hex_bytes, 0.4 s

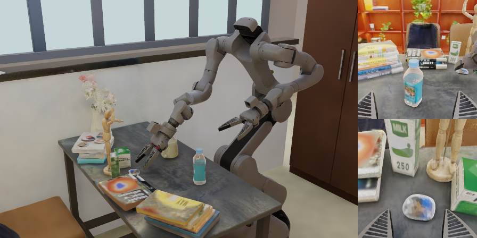R -183 827 1630, -61 71 -34, -49 0 87, 80. L 238 669 1634, -76 37 -53, -57 0 82, 119. Camera 868, 0 34 94, 100 0 0

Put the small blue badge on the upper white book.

84C8208EA7A97DF865550800800800800800800022
